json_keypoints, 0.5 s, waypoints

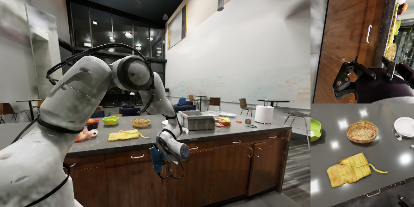R 535 -71 -41, 45 72 -53, 28 45 85, 85. Camera -83 -387 436, 89 44 -13, 44 -90 -1
{"arm": {"points": [481.3, -157.3, 22.5, 520.2, -94.0, -85.2, 549.2, -47.0, 3.7]}}

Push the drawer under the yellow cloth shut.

{"done": true}
